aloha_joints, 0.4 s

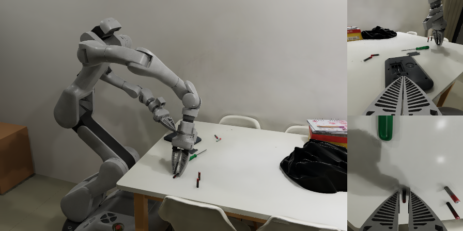R joints 47 -19 -132 -83 45 -66 48, 488 -276 19, -8 -39 -92, 98 -20 0, 23. L joints 112 15 -14 -128 -7 -3 -32, 312 168 36, 76 -51 -40, -56 -83 -1, 0. Camera 967 -1675 838, -32 89 -34, 94 34 0
[1.963, 0.265, -0.250, -2.233, -0.130, -0.045, -0.556, 0.00, 0.823, -0.332, -2.302, -1.453, 0.783, -1.151, 0.829, 0.19]

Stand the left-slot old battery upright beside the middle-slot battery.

[1.967, 0.266, -0.251, -2.231, -0.126, -0.014, -0.552, 0.00, 0.849, -0.432, -2.283, -1.534, 0.794, -1.113, 0.784, 0.20]
